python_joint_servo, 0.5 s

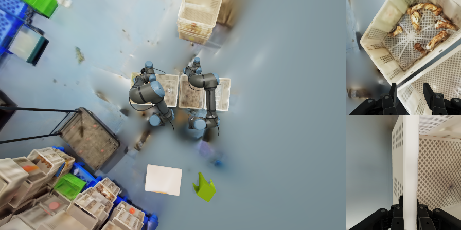R joints -76 -162 -69 -60 96 103, 657 -174 140, -38 0 -93, -93 0 38, 18. L joints -65 -116 -115 -51 112 -27, 449 403 408, -31 26 -91, 70 -59 -40, 50. Camera 85 6 1641, -1 4 -100, 9 -100 -4
right.servo_j([-1.325, -2.829, -1.203, -1.042, 1.681, 1.793])
right.gripper.move(0.018)
left.servo_j([-1.134, -2.026, -2.012, -0.886, 1.952, -0.473])
left.gripper.move(0.050)

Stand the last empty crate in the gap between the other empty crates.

right.servo_j([-1.325, -2.838, -1.194, -1.043, 1.681, 1.793])
right.gripper.move(0.050)
